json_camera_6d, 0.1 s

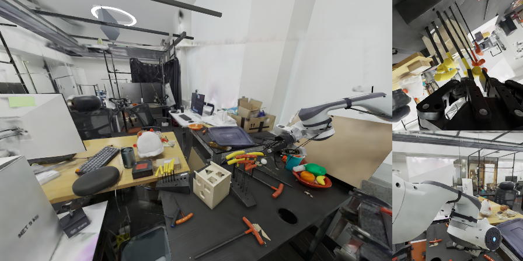R 358 116 649, -87 46 -17, 12 -14 -98, 15. Camera 564, 1 -94 -35
{"arm": {"position": [0.358, 0.116, 0.649], "rotation": [0.475, 0.878, -0.064, 0.122, -0.138, -0.983], "gripper": 0.015}}

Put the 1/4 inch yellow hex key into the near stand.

{"arm": {"position": [0.316, 0.124, 0.643], "rotation": [0.471, 0.881, -0.055, 0.132, -0.131, -0.982], "gripper": 0.000}}
